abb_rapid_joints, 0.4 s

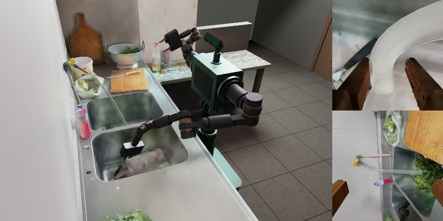R joints 158 13 105 145 110 -88 -34, 182 -497 609, 93 0 -38, -38 0 -93, 72. L joints 4 104 52 -42 -121 33 28, 627 52 81, 33 -21 -92, -93 -22 -29, 28. Camera 787 1241 1271, -28 -77 -57, -94 34 0
T_ROB_R: MoveAbsJ [158.0,13.3,105.4,144.7,110.0,-88.0,-33.9], vmax, fine, tool0;
T_ROB_R: g_MoveTo 72.0;
T_ROB_L: MoveAbsJ [4.2,104.2,51.6,-41.6,-121.0,33.1,27.9], vmax, fine, tool0;
T_ROB_L: g_MoveTo 27.6;

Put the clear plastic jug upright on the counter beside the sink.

T_ROB_L: MoveAbsJ [-0.2,102.9,53.0,-48.8,-120.2,31.1,23.6], vmax, fine, tool0;
T_ROB_L: g_MoveTo 0.0;
